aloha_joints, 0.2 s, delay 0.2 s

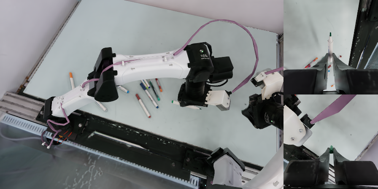R joints -34 53 52 -69 -38 -67, 185 -338 184, 56 36 -74, 62 -78 8, 11. L joints -65 144 142 -78 14 28, 185 -153 104, -15 -27 -95, -99 10 13, 11. Camera -80 -67 712, 38 12 -92, 30 -96 0
[-1.138, 2.517, 2.484, -1.362, 0.251, 0.493, 0.13, -0.590, 0.924, 0.908, -1.209, -0.665, -1.170, 0.12]

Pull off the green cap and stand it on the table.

[-1.270, 2.666, 2.480, -1.332, 0.012, 0.241, 0.00, -0.714, 1.030, 0.884, -1.314, -0.544, -1.361, 0.00]
